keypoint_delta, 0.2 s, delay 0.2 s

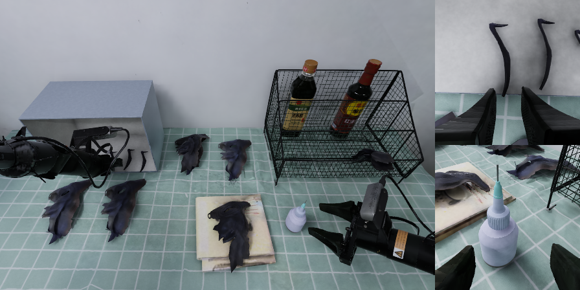R 238 499 243, -73 42 55, 58 -5 81, 63. L -309 521 405, 3 84 54, 99 -9 9, 21. Camera 561, 1 72 69, 100 -1 0

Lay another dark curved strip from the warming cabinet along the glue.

R499499496497500498503500505 L500504500505501499496502498
